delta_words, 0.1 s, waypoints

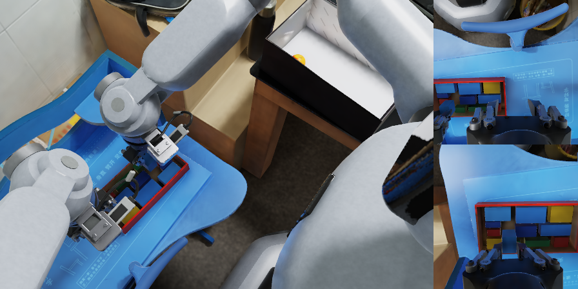R -162 874 355, -8 99 8, -67 0 -75, 24. L -229 784 186, -8 99 8, -67 1 -74, 53. Camera 912, 0 91 41, 100 0 0

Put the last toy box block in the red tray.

R right 2 down 10 near 1 tipaway 0 close 7 L left 1 down 1 tipaway 0 close 1
